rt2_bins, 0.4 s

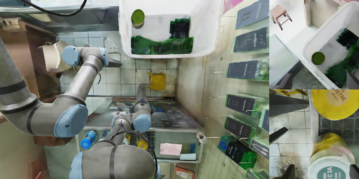R -299 -451 465, -4 22 -98, -74 -67 -12, 88. L 373 350 830, 50 -1 -87, -2 -100 0, 88. Camera 242 -41 1257, -18 -10 -98, 70 -71 -6

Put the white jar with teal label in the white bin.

0 128 128 128 128 128 128 0 108 64 83 113 144 114 0
